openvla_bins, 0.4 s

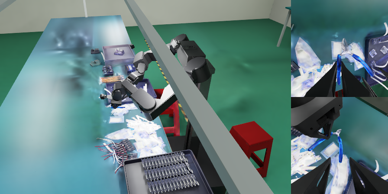R -181 -1 1584, -60 80 1, -71 -54 46, 48. L -208 67 1520, -21 69 70, -8 -72 69, 10. Camera 1048, 0 -83 -56

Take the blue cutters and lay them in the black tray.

120 135 127 129 129 126 121 128 128 128 128 128 128 0
